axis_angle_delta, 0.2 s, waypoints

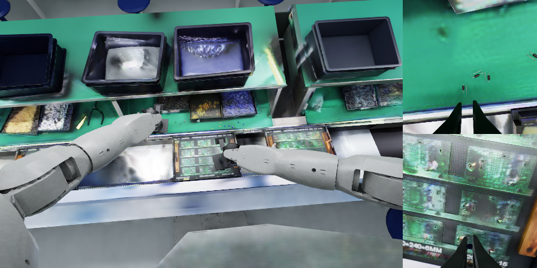R 383 -58 36, 9 10 -99, 15 -99 -9, 6. L 586 223 35, 20 -1 -98, -15 -99 -3, 12. Base. Head -6 68. Camera 166 53 944, 38 -3 -92, -9 -100 0

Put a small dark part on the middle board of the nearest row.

right position: -0.1 0.0 0.0; rotation: -0.78 -0.04 -0.62 0.1; gripper: 0.0
left position: 0.1 0.0 0.1; rotation: 0.53 -0.83 -0.18 0.1; gripper: 1.3
base: 0.0 0.0 0.0
